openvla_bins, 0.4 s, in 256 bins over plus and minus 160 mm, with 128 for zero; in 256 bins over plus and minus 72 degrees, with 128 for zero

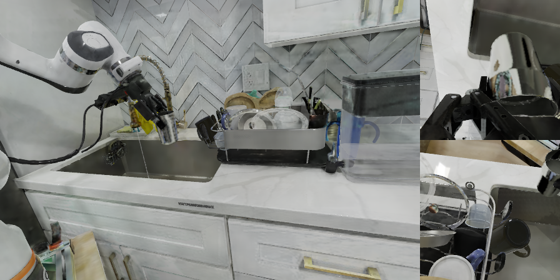R -140 -53 663, 60 77 20, 13 -35 93, 68. Camera 566, -12 -94 -33

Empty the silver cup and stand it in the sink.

83 117 171 139 123 162 81
